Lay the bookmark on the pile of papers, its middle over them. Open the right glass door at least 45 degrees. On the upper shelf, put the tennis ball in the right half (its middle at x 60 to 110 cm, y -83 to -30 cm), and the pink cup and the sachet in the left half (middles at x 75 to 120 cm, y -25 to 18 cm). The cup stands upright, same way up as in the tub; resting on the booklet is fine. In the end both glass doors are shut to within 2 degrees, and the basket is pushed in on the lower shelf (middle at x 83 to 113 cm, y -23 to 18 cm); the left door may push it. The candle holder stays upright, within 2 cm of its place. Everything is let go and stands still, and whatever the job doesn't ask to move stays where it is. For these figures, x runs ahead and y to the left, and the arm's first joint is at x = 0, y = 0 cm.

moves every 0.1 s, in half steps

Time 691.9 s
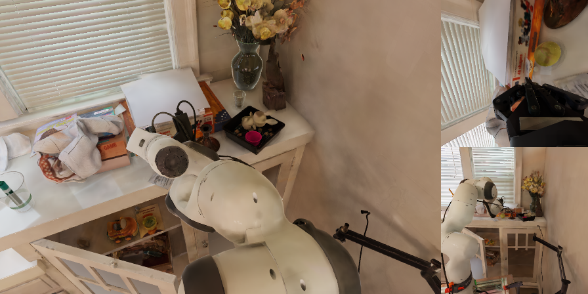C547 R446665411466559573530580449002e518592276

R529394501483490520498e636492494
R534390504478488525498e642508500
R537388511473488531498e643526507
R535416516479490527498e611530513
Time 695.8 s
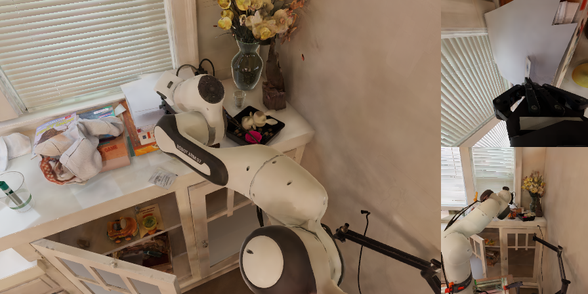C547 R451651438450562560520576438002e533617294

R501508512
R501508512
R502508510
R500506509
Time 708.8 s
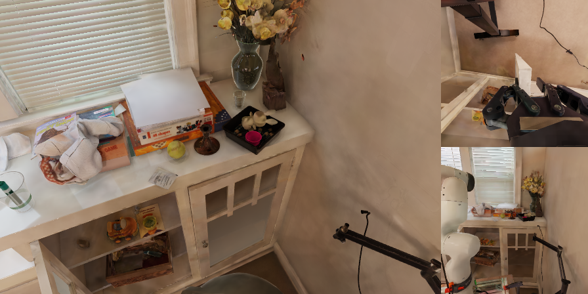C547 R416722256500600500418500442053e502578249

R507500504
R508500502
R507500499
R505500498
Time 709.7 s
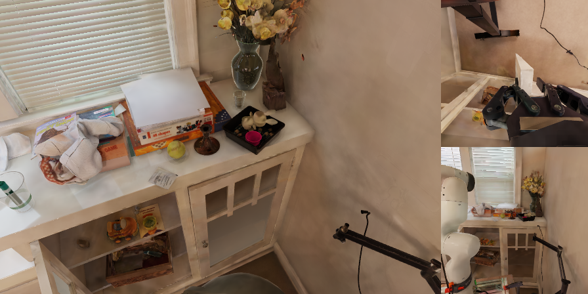C547 R416722256500600500418500442053e502578249

hold
hold
hold
hold
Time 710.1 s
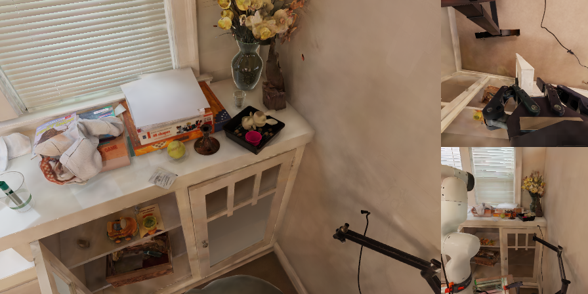C547 R417722256500600500418501442053e502577248

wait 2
R498490499
R498478499
R500442500
R503412504
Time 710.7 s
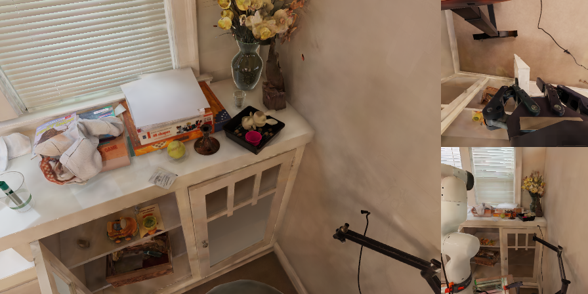C547 R415718255499600497417497444053e504576244

R520398526507500499500
R536396548513500498500
R555426572517502498509
R565452586520504497509
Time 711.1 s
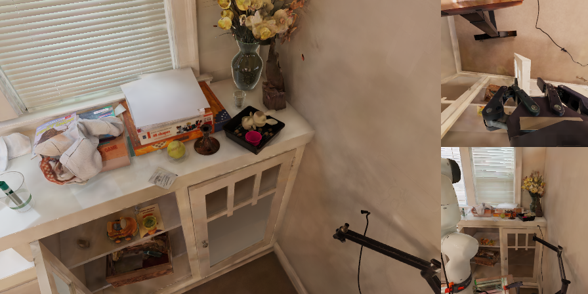C547 R418705261497600499416497445059e508571223

R567474592518504500506
R551486567509504500500
R543492565507504504504
R537492567506504505505
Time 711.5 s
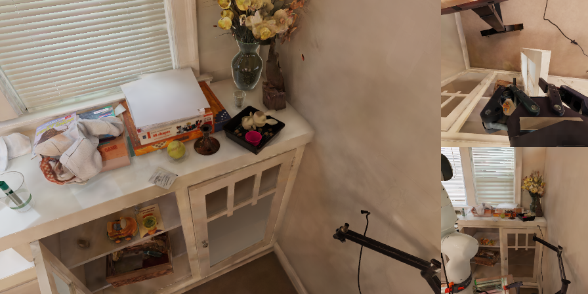C547 R428703272498600506414501448064e509570214

R542494576508504506500
R533494562506502505500
R535494563506502505505
R535494566506504505505
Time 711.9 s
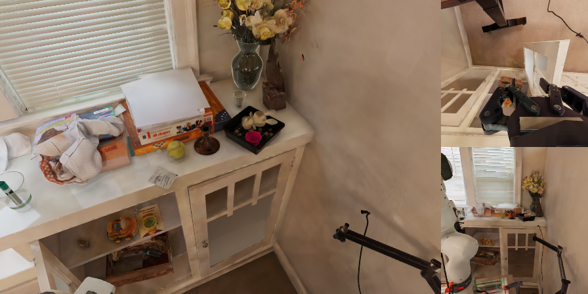C547 R434703283496599510413502451069e510570213

R541494573506504505500
R534494561504504505500
R535496563506502505505
R536496569506502505505
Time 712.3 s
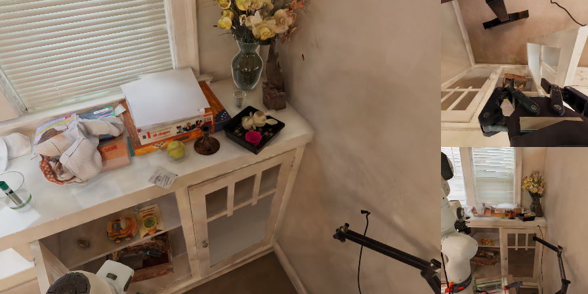C547 R441702293495599513411501455074e510570214

R542496576508504506500
R535498563507502504500
R536498564505502503505
R536500569505502503505
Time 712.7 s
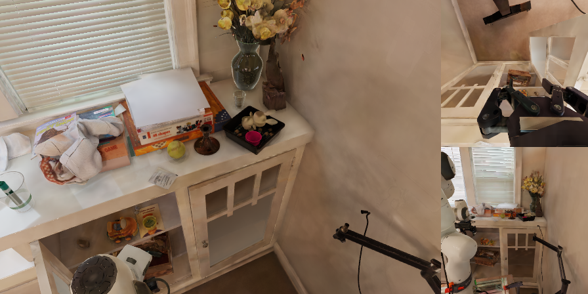C547 R447701303493598517409501459079e510570216

R541500578507502504500
R533504567505500503500
R532510569505500503505
R530512572505500503505
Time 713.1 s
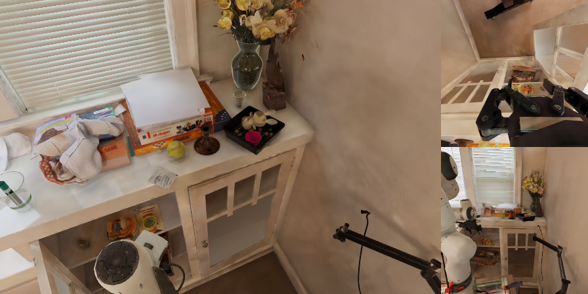C547 R455700313493597522407502462084e511570219

R534512581506502505500
R524512567504500505500
R521516572503500506500
R517518579503500506500
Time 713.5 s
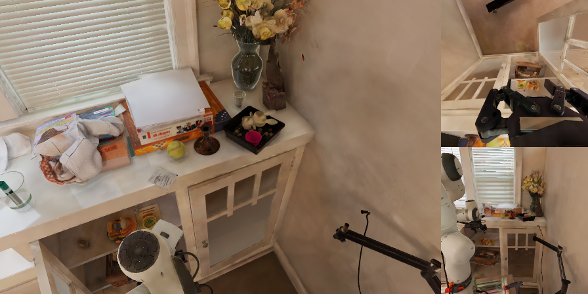C547 R461701323492596527407503464086e512570225

R520518592505502507500
R512518576503504506500
R510524580504504509500
R508526583504504509500
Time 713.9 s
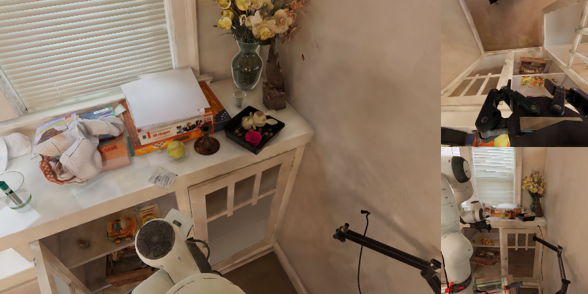C547 R467702333492595532406504466086e515571234

R512528594506506510500
R507526581504506509500
R508532583503506511500
R508536588506506510500
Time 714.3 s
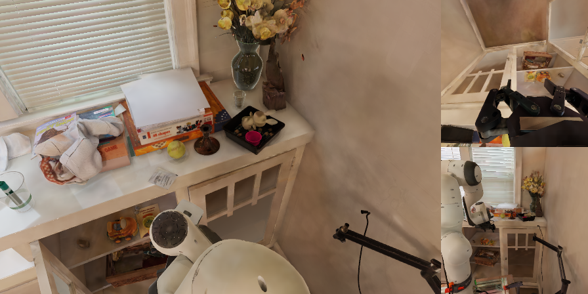C547 R471704344492593536405503470086e520573245

R511538596509506509500
R506538580505504507500
R505542581505504507500
R506544587505504507500
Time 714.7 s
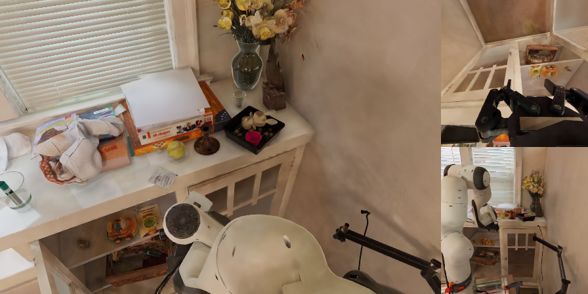C547 R475706355490591541404502473086e524577255

R512546597508504506500
R511544583506504505500e495546579
R514550586507504504500e488550579
R515552587510504503500
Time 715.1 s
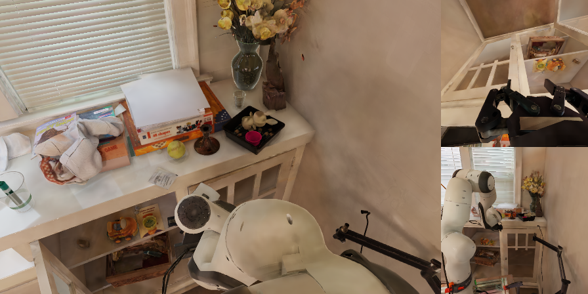C547 R478709366489588546403500476086e525581263

R518554595510504503500
R515552580508504502500
R513562583511504501500
R506566580514504503500
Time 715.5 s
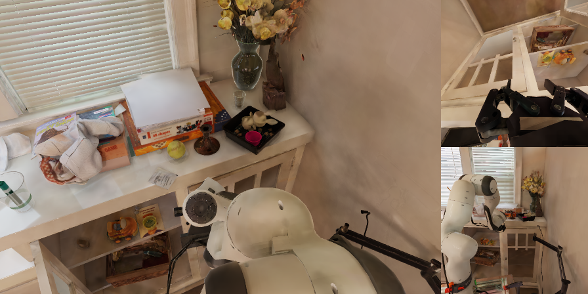C547 R481712377489585552402499480086e523586270

R503564567511502501500
R502568569512502499500
R502562560510502498500
R504554549507500499500
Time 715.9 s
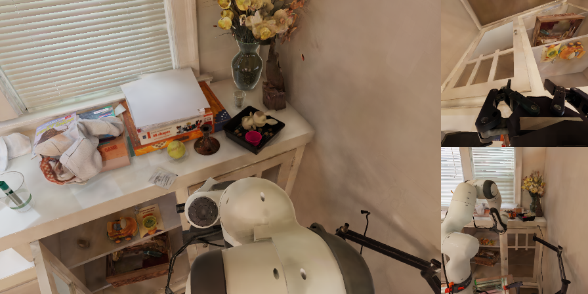C547 R481716384489581557402499482086e519592277

R504560556512502499500
R501566559513502500500
R501570564516504499500
R502570562515504501500
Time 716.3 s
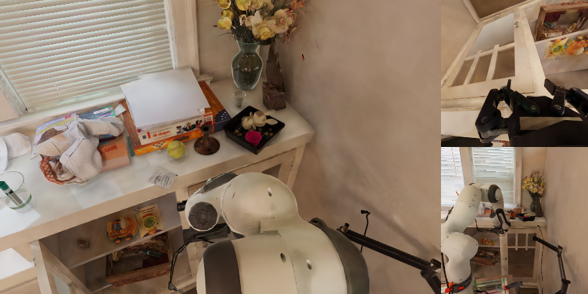C547 R481720390489577562402500483086e522597282

R501564555512504502500
R498556546508502502500
R498548542
R498542538
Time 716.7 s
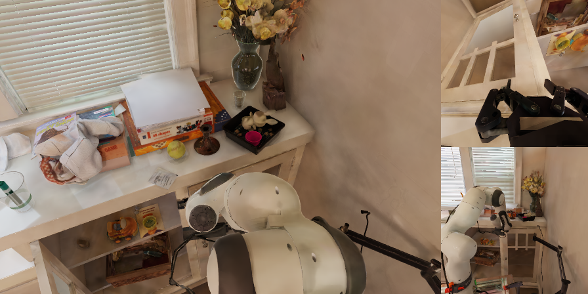C547 R480724395488575565401499484086e524602286

R498540533
R499542531
R499544529
R497544523
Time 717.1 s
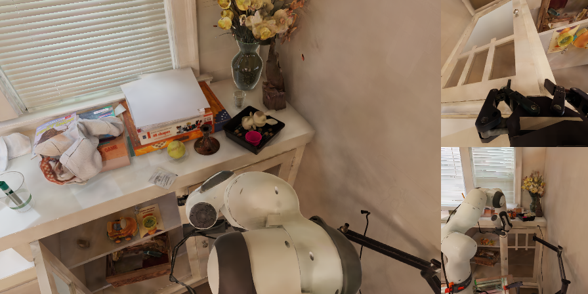C547 R480724398488574566401498485086e524605287

R498542517
R501540512
R503538508
R505538507498500495500
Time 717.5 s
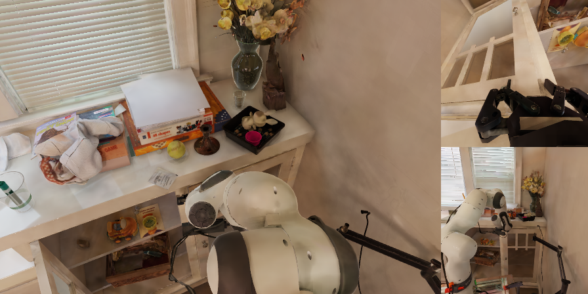C547 R479725400488574567401498485086e524606288

R505538507498500495500
R504534505
R502526505
R502512505
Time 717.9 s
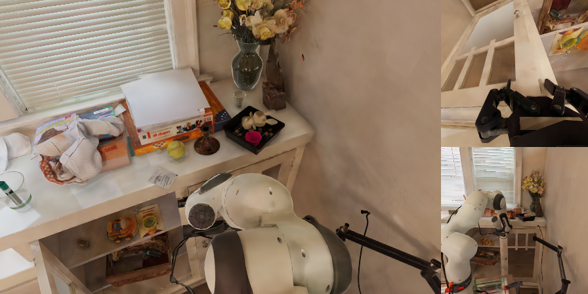C547 R479730400489575566401499484086e523609290

R502502505
R503494504
R503492499
R504494497
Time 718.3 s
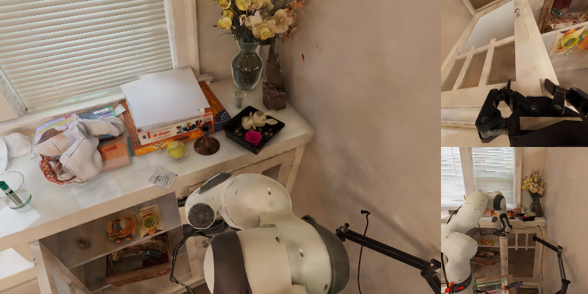C547 R479730401489574566401500485086e523609290

R502496496
R503496495
R503496495
R503496495
R503496495
R503496495
R503496495
R503498495
R503500495
R503500495
